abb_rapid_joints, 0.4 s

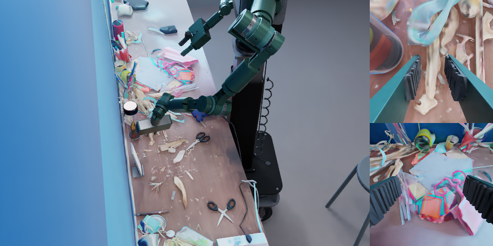R joints -143 108 96 -121 4 22 -14, 271 -294 189, 71 6 -70, 10 -99 2, 80. L joints 57 87 -31 -35 -60 30 44, 433 146 23, 16 -48 -86, -96 -29 -2, 32. Torso joints 122. Base. Camera 322 1717 1577, -2 -72 -69, -100 3 0
T_ROB_R: MoveAbsJ [-142.8,107.8,95.6,-121.3,4.1,21.8,-14.0], vmax, fine, tool0;
T_ROB_R: g_MoveTo 80.0;
T_ROB_L: MoveAbsJ [57.5,87.1,-31.5,-35.2,-60.3,30.0,44.4], vmax, fine, tool0;
T_ROB_L: g_MoveTo 31.6;
Set_torso [122.0];
Set_base [0.0,0.0,0.0];

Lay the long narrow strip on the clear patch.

T_ROB_R: g_MoveTo 79.3;
T_ROB_L: MoveAbsJ [57.5,87.2,-31.5,-34.8,-60.4,29.8,44.9], vmax, fine, tool0;
T_ROB_L: g_MoveTo 0.0;
